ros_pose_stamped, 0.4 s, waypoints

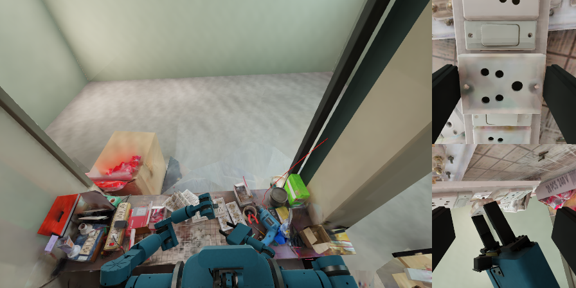R 329 -14 92, 55 74 -38, -71 66 27, 67. L 449 70 76, 17 -10 -98, -97 -20 -15, 57. Camera -60 22 1265, 69 0 -73, -2 -100 -2
right_pose: {position: {x: 0.3292, y: -0.0142, z: 0.0922}, orientation: {x: -0.264, y: 0.788, z: 0.320, w: 0.455}}
right_gripper: {position: 0.0667}
left_pose: {position: {x: 0.4488, y: 0.0699, z: 0.0760}, orientation: {x: -0.770, y: 0.630, z: -0.099, w: 0.015}}
left_gripper: {position: 0.0566}

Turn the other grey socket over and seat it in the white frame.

right_pose: {position: {x: 0.3314, y: -0.0142, z: 0.0943}, orientation: {x: -0.264, y: 0.787, z: 0.321, w: 0.456}}
left_pose: {position: {x: 0.4496, y: 0.0719, z: 0.0691}, orientation: {x: -0.770, y: 0.630, z: -0.097, w: 0.016}}
left_gripper: {position: 0.0460}
